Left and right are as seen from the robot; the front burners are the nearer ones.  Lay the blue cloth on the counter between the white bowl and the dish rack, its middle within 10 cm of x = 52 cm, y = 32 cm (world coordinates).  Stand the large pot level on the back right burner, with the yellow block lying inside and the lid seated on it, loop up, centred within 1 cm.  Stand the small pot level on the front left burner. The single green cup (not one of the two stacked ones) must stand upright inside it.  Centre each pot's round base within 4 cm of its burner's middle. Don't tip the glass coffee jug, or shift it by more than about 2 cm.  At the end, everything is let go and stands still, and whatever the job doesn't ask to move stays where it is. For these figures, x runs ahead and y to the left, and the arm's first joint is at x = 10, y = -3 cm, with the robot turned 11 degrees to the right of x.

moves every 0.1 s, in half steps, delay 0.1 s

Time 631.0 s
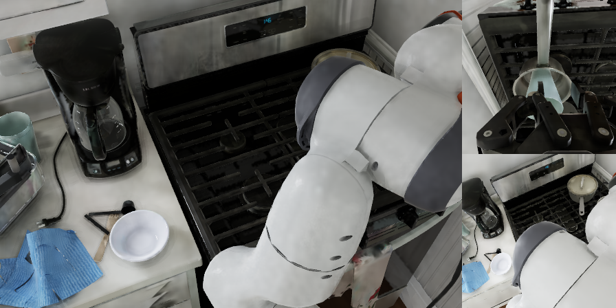C549 R622696442487593534406500465044e545597344

R529500518508500503500
R527498521508500503500
R524498521508500503500
R525498520506500502500
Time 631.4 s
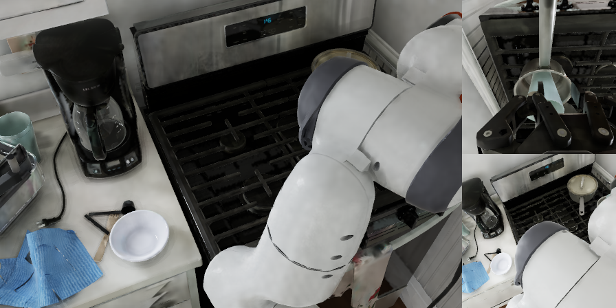C549 R623696442487593535407500464044e546597345

R524498518
R519498515
R510498510
R504498505
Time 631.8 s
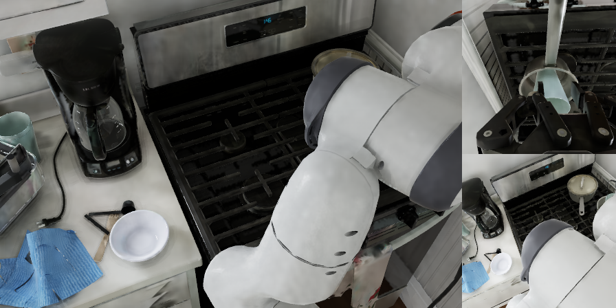C549 R626696443486592536407500464044e548599346

hold
R496498499
R494498498
R495498496
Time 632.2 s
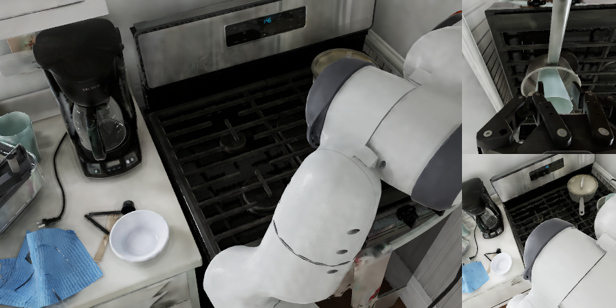C549 R627696445486592537407500464044e548599347

R495498496
R495498496
R495498496
R495498496
R495498496
R496498495
R496500495
R496500495
R496502495
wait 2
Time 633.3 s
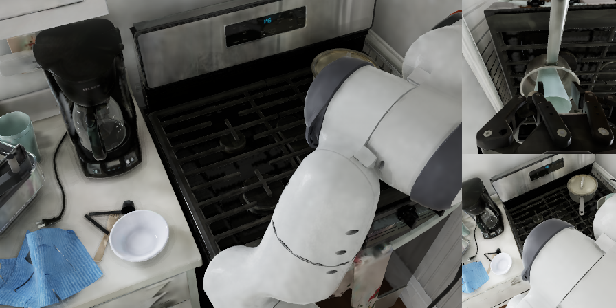C549 R626696444486592537407500464044e548599347

hold
hold
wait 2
R503530502
R502560501
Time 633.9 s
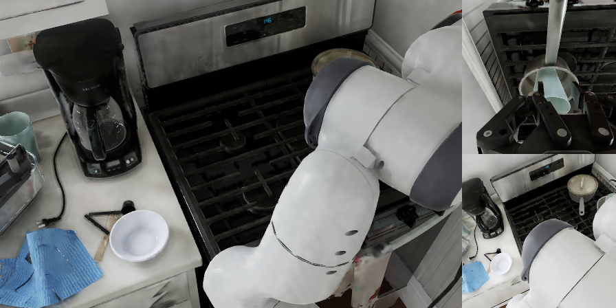C549 R626696444486592537407500464044e548599346

R503562502
R504580508
R506588512503502500500
R506592515
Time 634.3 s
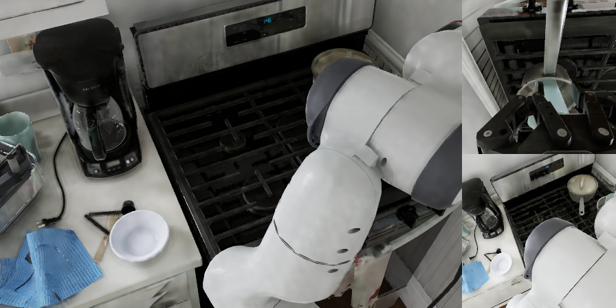C549 R625704442486592536406499465044e549600348

R501596528
R497596540
R497574543
R497564546
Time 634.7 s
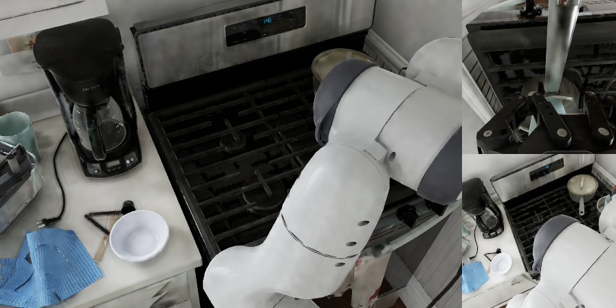C549 R624717444486592536406499466044e552603351

R499556547
R505538539
R508524532
R512512527
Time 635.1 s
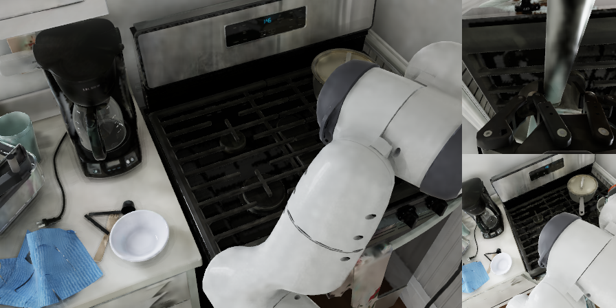C549 R622724447486593535406499466044e554606355

R515506524
R515504524
R513506523
R511506519503498500460
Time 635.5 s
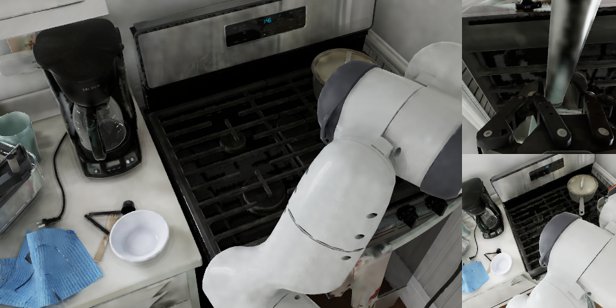C549 R622724448486592536406499466044e555607355

R509508512503498500460
R505506506503500500460
R503502502502500501469
R500498500500500500476
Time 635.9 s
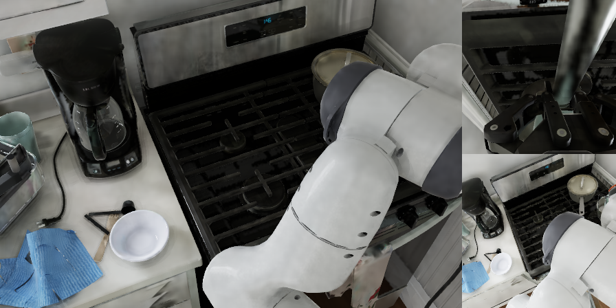C549 R623726450486592537406500465023e556608356

R500498500500500500476
R500498500500500500476
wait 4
R500480500
R500464500
R500436500
R500408497
R498412496
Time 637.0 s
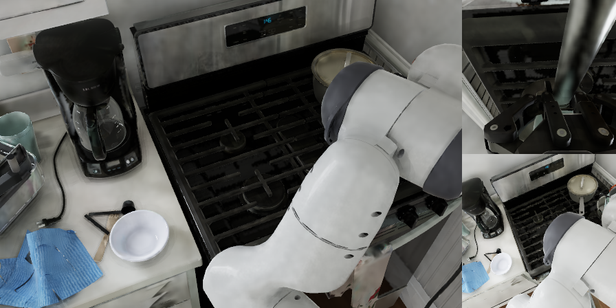C549 R624724451486592538406500465023e556608356

R495424491
R493446487
R491462485
R492472484
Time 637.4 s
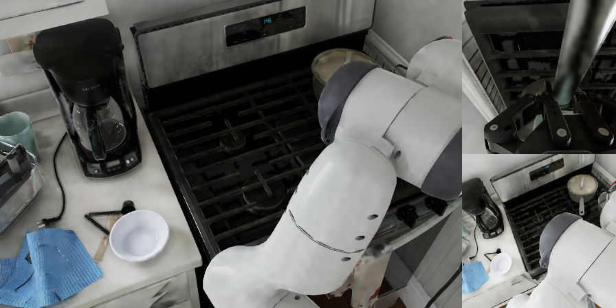C549 R624718452487591539407501464023e555606355

R494472485
R494472488
R496476489
R496484492
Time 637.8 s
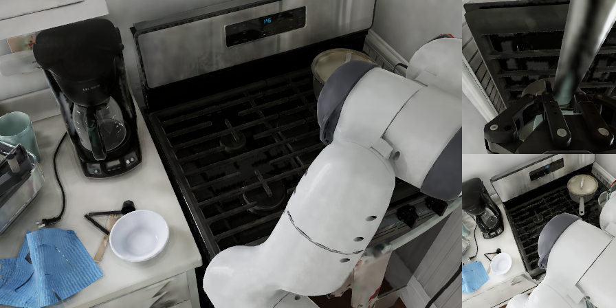C549 R624715451486592537406500465023e554605354

R495496494
R495506496
R497510498
R500508500
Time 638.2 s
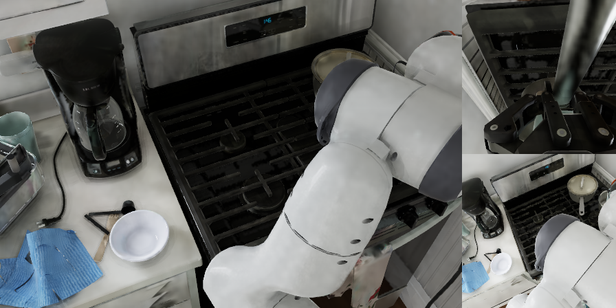C549 R623713450486592537406500465023e553604353

R502504504
R504500505
R505500506
R505500506
R505500506
R505500506
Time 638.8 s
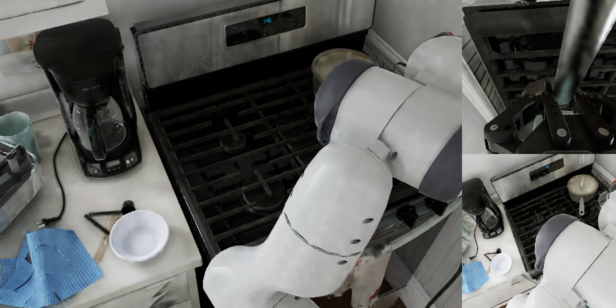C549 R623714450486592537406499466023e553604353

R504500505
R502500504
R503500502
hold
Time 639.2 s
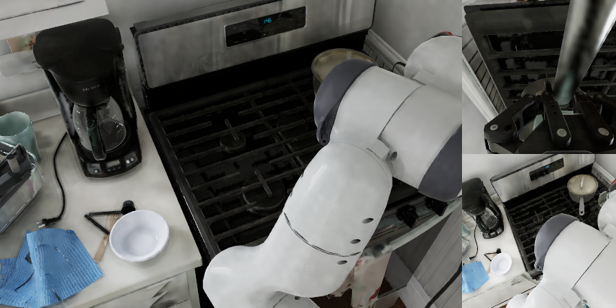C549 R623714450486592537406500466023e552604353

hold
R498466499
R494430495
R480388487
R461358478
R437372467498496503490
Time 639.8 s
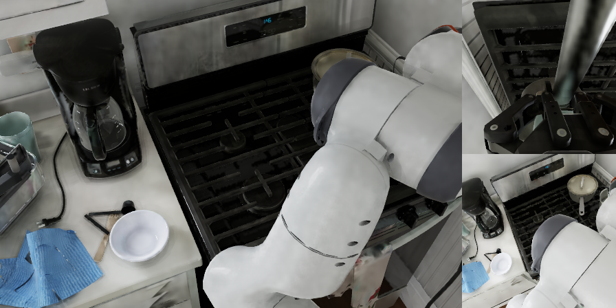C549 R624706451488592538406502465023e550602351

R416400461498492503490
R404434454498488503490
R392472450496486505490
R386494448496484505490
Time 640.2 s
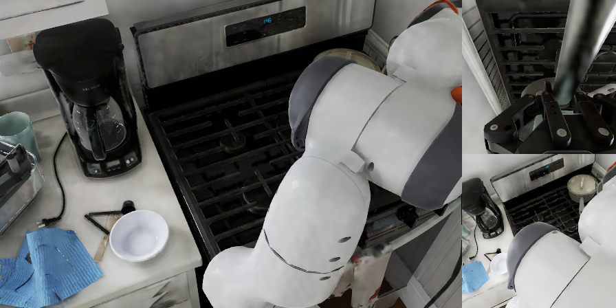C549 R615690448486592538408502461023e542596344

R383504448498482503490
R410504456499486502490
R410502456499486502490
R409498458502484501490
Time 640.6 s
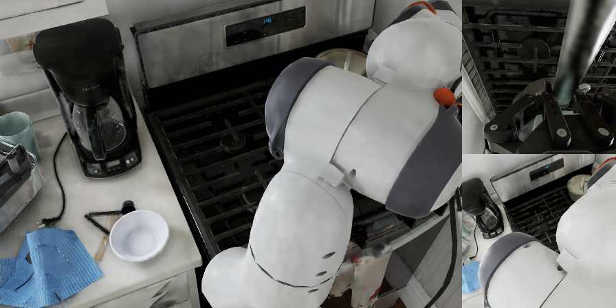C549 R602690443482592535411500455023e535592338

R399498458502482501490
R418498465503486500490
R411496464504486501490
R410496463504486501490
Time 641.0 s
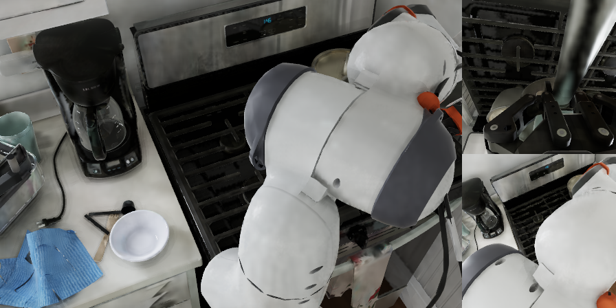C549 R591691439480593532414499449023e530590333

R399498460504484501490
R418498469504488501490
R413498469504488501490
R410498466506488502490
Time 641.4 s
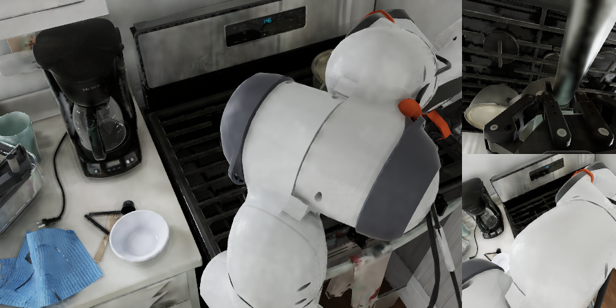C549 R580691436478593530418499443023e524588328

R401498464506486502490
R422498470506488502490
R419498468504488501490
R414498467506486502490
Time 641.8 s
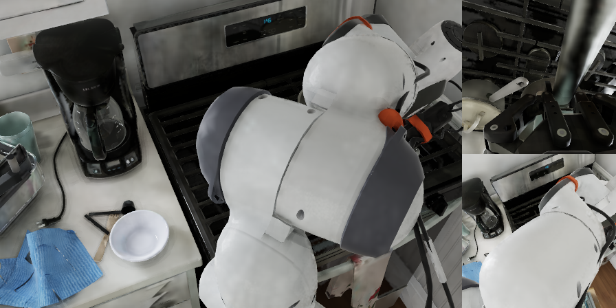C549 R569691432476593529422499438023e518587323

R402498463506484502490
R420498469506488502490
R417506467504486501490
R416512465504482501490
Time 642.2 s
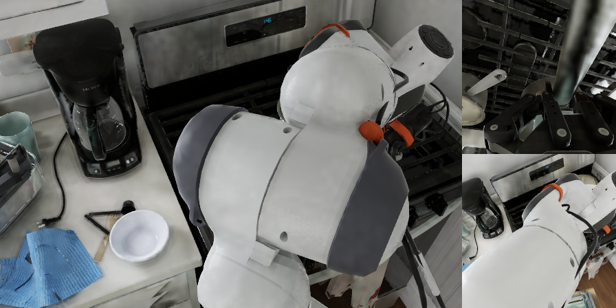C549 R558692429474593527426499432023e514587317

R407522464505478504490
R428518470505484504490
R435534473505490504490
R444550475504496501490
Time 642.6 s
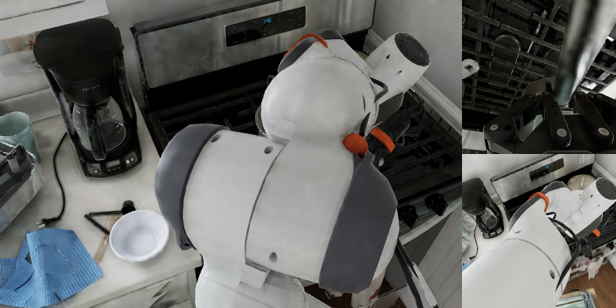C549 R547695425471593525433499426023e510588313

R441566475
R455554480
R463562482
R473568486
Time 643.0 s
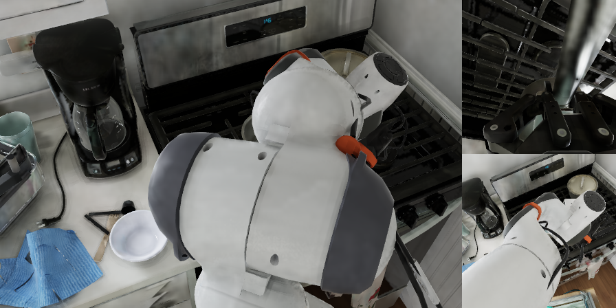C549 R540703422471593524434499425023e510588312

R479578489
R482570491
R485566493
R487558497
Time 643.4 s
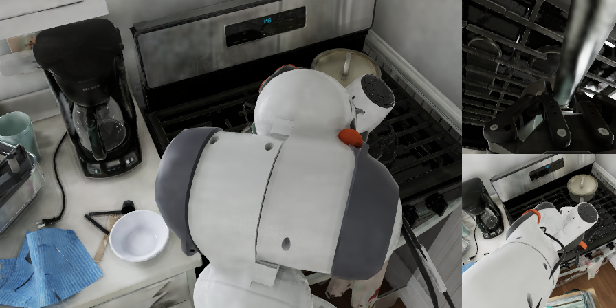C549 R537712420472593525433500425023e512587315

R488550499
R490544497
R490538497
R492532497
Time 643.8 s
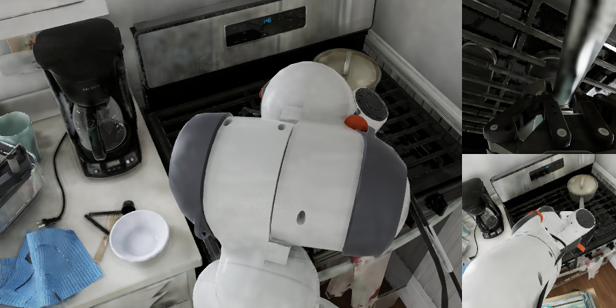C549 R536719420471592525433500425023e514587319

R492528497
R492526497
R492526494
R492524494
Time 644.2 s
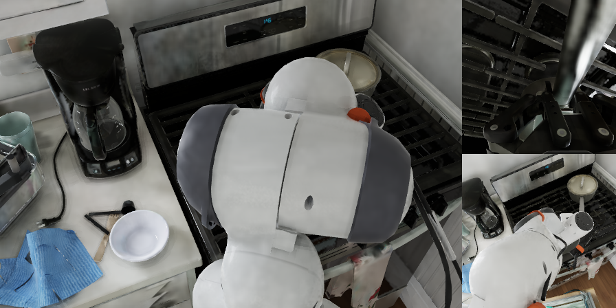C549 R535722420471592525433500425023e516587322

R494520495
R495514494
R496508495
R496506495
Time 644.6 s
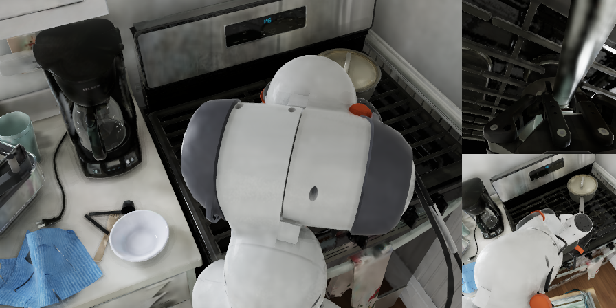C549 R535724420471592525434500425023e517587324

R495504496
R495504496
R496504495
R496504495
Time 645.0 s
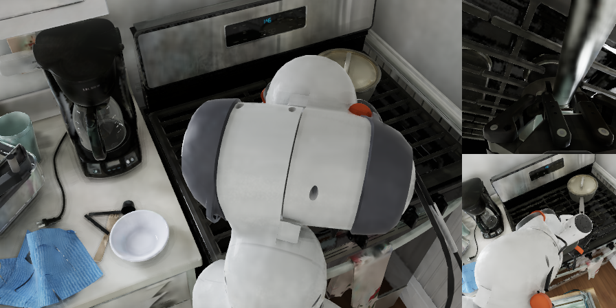C549 R534725420471592526433500425023e517587324

R498502496
hold
hold
R498500499500500500520
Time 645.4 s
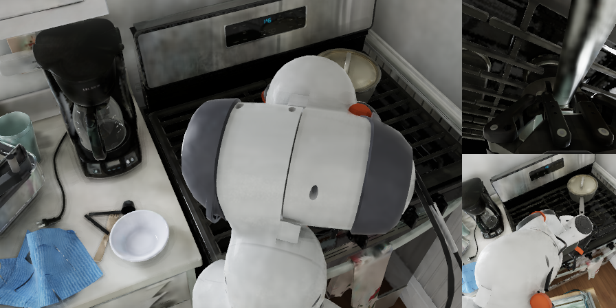C549 R534725420471592526434500425023e517587324

R498500499500500500520
R500500500500500500520
R500502497500500500513
R498504496
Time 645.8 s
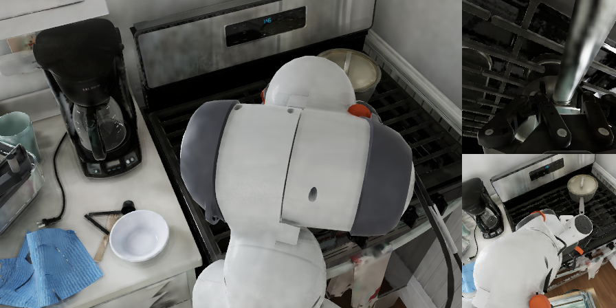C549 R534724420471592527433501425041e516587324

R499508494
R499508494
R499508494
R499506494
R499506494
R500504497
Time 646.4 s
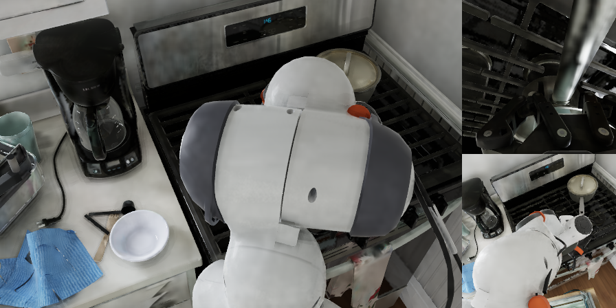C549 R534724420471592527433501425044e516587324

hold
R512480491
R525458481
R536418470
R545384461
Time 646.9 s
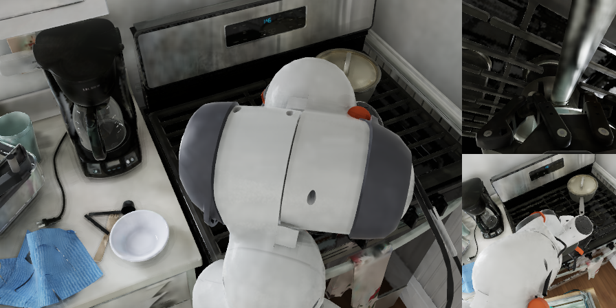C549 R535723419471592526434501425044e515587321

R537352465495504496515
R526334472492504491515
R512330481489504489524
R505334486487506485514
